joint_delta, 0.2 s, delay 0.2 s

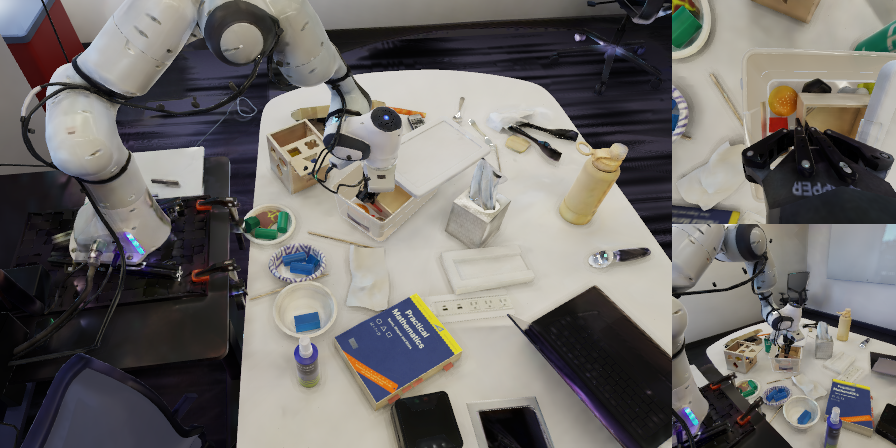R joints 12 50 0 -109 31 158 34, 585 131 80, -1 20 -98, 79 60 12, 6. Camera 353 -753 1087, 9 62 -78, 99 -14 0

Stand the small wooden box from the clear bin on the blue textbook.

R656479370502416440654495
